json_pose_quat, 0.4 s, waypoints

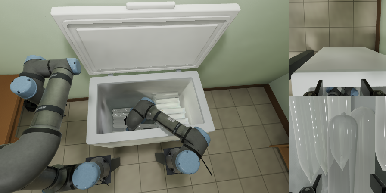R 328 33 78, -50 7 -86, 85 -14 -51, 76. L 351 409 910, 0 0 -100, 100 0 0, 64. Camera 78 1 1688, 38 -9 -92, -11 -99 5
{"right": {"position": [0.328, 0.033, 0.078], "rotation": [0.196, -0.733, -0.628, 0.175], "gripper": 0.076}, "left": {"position": [0.351, 0.409, 0.910], "rotation": [0.001, -0.708, -0.706, 0.001], "gripper": 0.064}}

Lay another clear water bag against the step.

{"right": {"position": [0.318, 0.033, 0.063], "rotation": [0.195, -0.733, -0.627, 0.175], "gripper": 0.074}}
